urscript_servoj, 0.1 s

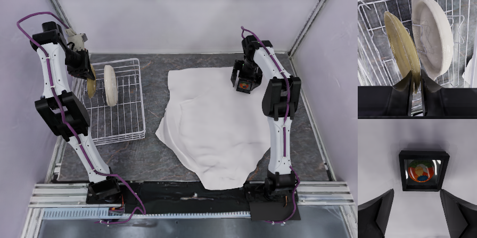R joints 5 143 132 -68 6 21, 495 -265 43, 20 -8 -98, -28 -96 3, 82. L joints 21 119 126 -76 20 15, 427 403 200, 41 -22 -89, -3 -97 23, 9. Camera -160 47 890, 49 0 -87, -1 -100 -1
servoj([0.0861, 2.4923, 2.3010, -1.1884, 0.1029, 0.3630]) # right
rq_move(2) # right
servoj([0.3582, 2.0742, 2.1977, -1.3345, 0.3551, 0.2618]) # left
rq_move(227) # left

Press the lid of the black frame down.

servoj([0.0680, 2.4991, 2.3115, -1.1301, 0.1173, 0.3497]) # right
rq_move(1) # right
servoj([0.3466, 2.1029, 2.3546, -1.4421, 0.3486, 0.2482]) # left
rq_move(255) # left
